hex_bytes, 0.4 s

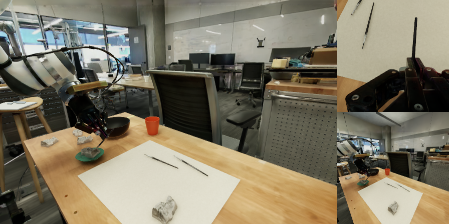R -238 264 547, 60 73 -32, -47 1 -88, 4. Camera 387, -1 31 95, 100 2 0

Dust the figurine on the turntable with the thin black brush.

8F581B6D08147E2802FF1
